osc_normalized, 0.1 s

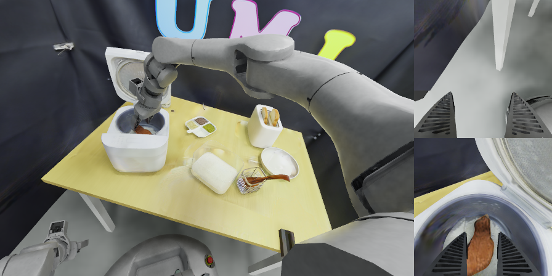R 670 22 120, 32 23 -92, 58 -81 0, 64. L 340 343 -227, 35 18 -92, 4 -98 -18, 119. Base. Head -21 46. Camera 53 3 656, 64 -34 -69, -30 -94 18

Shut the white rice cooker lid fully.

[0.000, 0.000, 0.000, 0.000, 0.000, 0.000, -0.07, 0.000, 0.000, 0.000, 0.000, 0.000, 0.000, -0.99, 0.000, 0.000, 0.000, 0.000, 0.000]
